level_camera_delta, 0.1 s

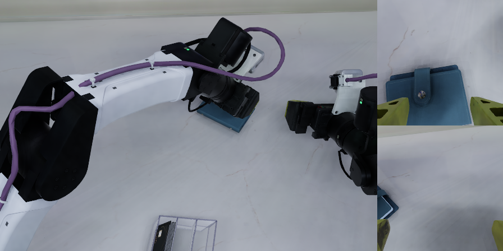R 256 627 496, -22 42 88, 97 16 16, 95. L 96 641 530, 40 80 44, 75 -1 -66, 59. Camera 710, 0 82 58, 100 0 0

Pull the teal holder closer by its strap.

R500500500 L494507517503494499501
